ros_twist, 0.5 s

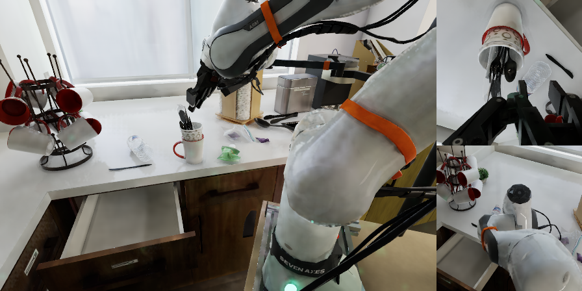R 362 -305 561, 48 -19 -86, 26 96 -7, 31. Camera 65 347 802, 28 -83 -48, -95 -31 0

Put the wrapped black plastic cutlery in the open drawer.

twist: {linear: {x: 0.027, y: -0.093, z: 0.006}, angular: {x: 0.13, y: -0.16, z: -0.09}}
gripper: {position: 0.032}
